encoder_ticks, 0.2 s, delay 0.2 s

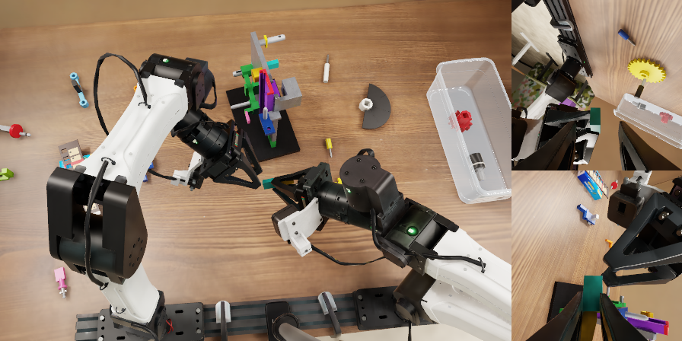R joints 42 51 30 -8 -14 -81, 204 -9 198, 47 76 -46, 49 21 85, 15. L joints -19 104 86 -89 50 -106, 223 34 204, -43 -67 -61, 87 -12 -48, 34. Camera -41 47 891, 37 -2 -93, -8 -100 -1
2522,2625,2391,1962,1885,1130,15,1828,3227,3023,1041,2617,843,34

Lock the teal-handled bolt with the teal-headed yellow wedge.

2522,2625,2391,1962,1885,1130,0,1807,3213,2992,1083,2624,809,34
